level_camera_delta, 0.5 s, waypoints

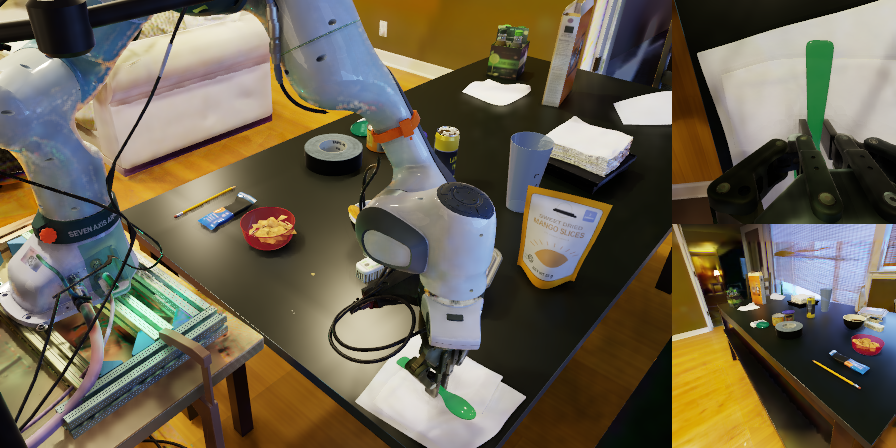R 157 692 570, 0 100 0, 78 0 63, 16. Camera 716, 0 57 82, 100 0 0

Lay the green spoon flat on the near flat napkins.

R498498501500500500520
